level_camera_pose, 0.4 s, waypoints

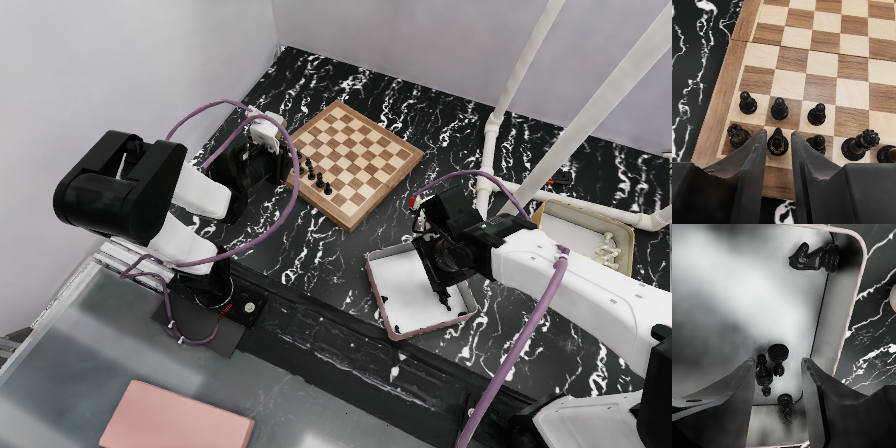R 216 662 261, 2 94 34, 91 -15 38, 34. L -106 652 544, 52 28 81, 84 -1 -54, 18. Camera 712, 1 87 49, 100 -1 0
R554666315502594534591485538034 L474663386552528581584499446018

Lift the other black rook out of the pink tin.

R553666315500594534592486538034 L474652386553523582584501445018
